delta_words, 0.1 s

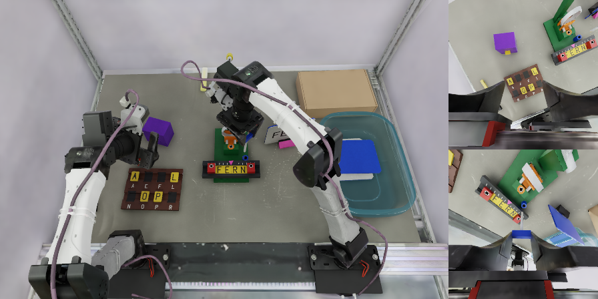R 37 784 485, -11 99 7, 71 3 71, 44. L -265 758 434, 29 71 64, 91 0 -41, 91. Camera 959, -3 87 49, 100 4 0

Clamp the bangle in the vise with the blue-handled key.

R left 1 down 32 away 5 tipnear 1 cw 2 tipright 2 close 11 L right 0 open 1
